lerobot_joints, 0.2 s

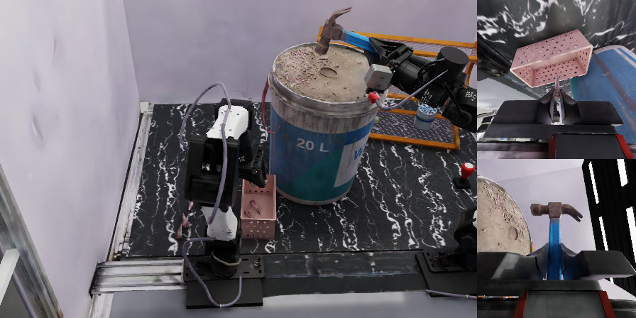R joints 59 59 66 6 9 -86, 233 -36 488, 64 74 22, -7 -22 97, 25. L joints -13 69 55 -68 8 -85, 187 204 131, 11 -16 -98, 94 -30 15, 14. Camera -738 297 997, 76 -3 -65, -4 -100 0
{"right_j1.pos": 58.8, "right_j2.pos": 58.8, "right_j3.pos": 65.8, "right_j4.pos": 5.7, "right_j5.pos": 9.4, "right_j6.pos": -86.3, "right_grip.pos": 27, "left_j1.pos": -12.7, "left_j2.pos": 68.8, "left_j3.pos": 54.6, "left_j4.pos": -68.4, "left_j5.pos": 7.5, "left_j6.pos": -85.1, "left_grip.pos": 15}

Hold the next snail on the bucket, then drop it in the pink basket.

{"right_j1.pos": 58.8, "right_j2.pos": 58.8, "right_j3.pos": 65.8, "right_j4.pos": 5.7, "right_j5.pos": 9.4, "right_j6.pos": -86.3, "right_grip.pos": 0, "left_j1.pos": -13.1, "left_j2.pos": 69.7, "left_j3.pos": 54.9, "left_j4.pos": -67.9, "left_j5.pos": 6.0, "left_j6.pos": -85.9, "left_grip.pos": 0}
